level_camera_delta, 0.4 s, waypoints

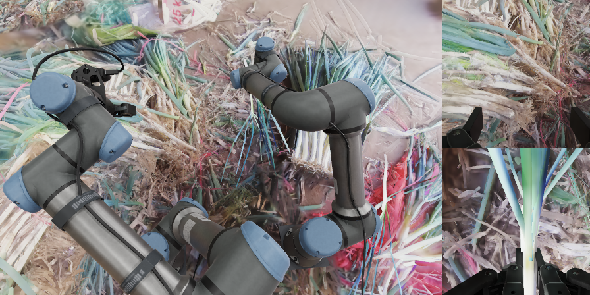R 169 1015 869, 0 100 2, -99 0 -13, 12. L -330 624 449, -5 88 47, 100 1 10, 87. Camera 1232, -1 88 47, 100 1 0

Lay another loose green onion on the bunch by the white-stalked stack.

R499574519500507500488
